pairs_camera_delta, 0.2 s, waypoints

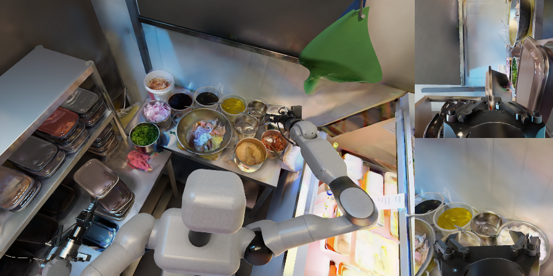R 347 -131 1253, -17 -36 92, 98 -13 13, 88. L -489 269 1061, 29 -82 50, -3 52 86, 7. Camera 1276, 3 -54 -84

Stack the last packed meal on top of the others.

L: position x=+11 y=+19 z=-8 rotation rx=-0.5 ry=+1.0 rz=+0.8 grip=-7
